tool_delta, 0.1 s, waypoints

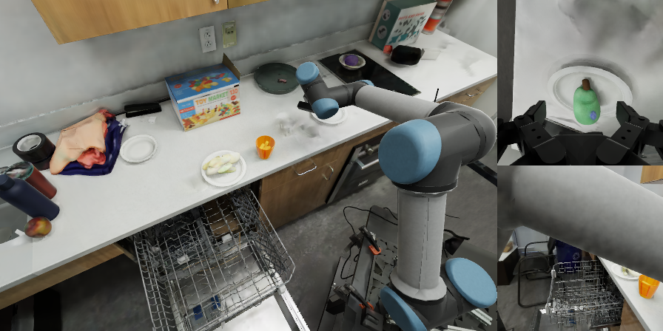R 330 714 853, 47 81 35, -78 19 60, 85. Camera 810, 0 80 60, 100 0 0

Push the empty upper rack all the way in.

R585478426495499496500
